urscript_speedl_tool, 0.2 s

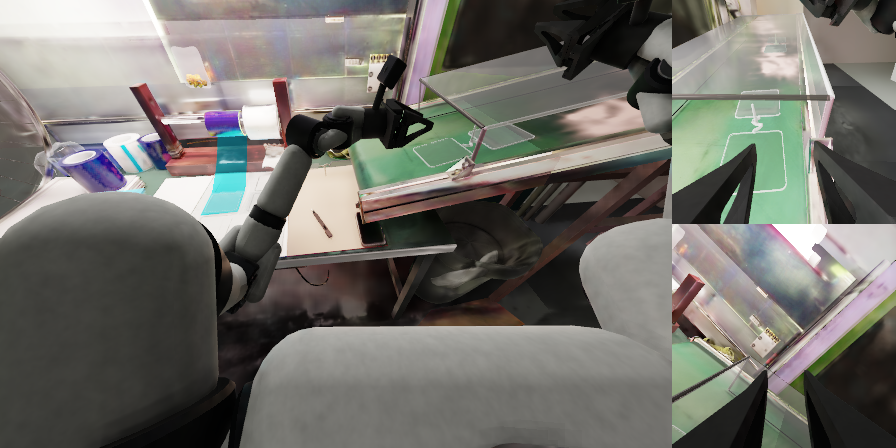R 357 26 489, -47 -14 87, 67 -70 24, 28. L 181 179 467, 98 4 18, 18 0 -98, 44. Base. Camera 547, -1 72 69, 100 1 0

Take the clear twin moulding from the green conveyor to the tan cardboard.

speedl(in_tool([0.000, 0.000, 0.000, 0.00, 0.00, 0.00]), a=5) # right
rq_move(176) # right
speedl(in_tool([0.000, 0.000, 0.000, 0.00, 0.00, 0.00]), a=5) # left
rq_move(129) # left
set_base([0.047, 0.019, -0.02])
